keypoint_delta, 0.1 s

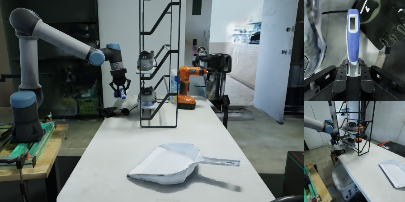R -176 361 1462, 16 99 -3, -97 15 -19, 19. Camera 447, 0 27 96, 100 0 0

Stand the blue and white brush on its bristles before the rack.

R463508515545477499586482505
